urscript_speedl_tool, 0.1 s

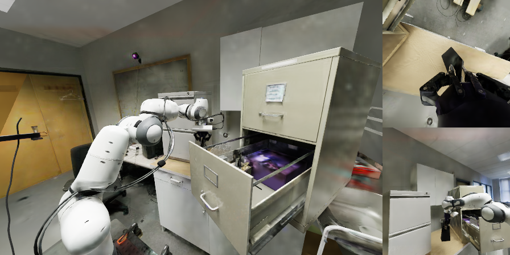R 72 360 925, 1 99 12, -98 -2 20, 27. Camera 639, -1 24 97, 100 5 0

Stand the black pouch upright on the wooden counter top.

speedl(in_tool([-0.033, 0.037, 0.108, 0.00, 0.11, 0.01]), a=5)
rq_move(255)
